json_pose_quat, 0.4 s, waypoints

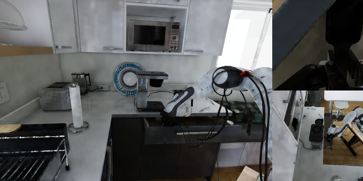R 690 -184 84, 30 7 -95, 93 20 31, 19. Camera 62 627 716, 76 -58 -30, -60 -80 3
{"arm": {"position": [0.690, -0.184, 0.084], "rotation": [0.097, 0.620, 0.768, 0.124], "gripper": 0.019}}

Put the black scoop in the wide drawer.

{"arm": {"position": [0.704, -0.186, 0.065], "rotation": [0.106, 0.592, 0.788, 0.128], "gripper": 0.000}}
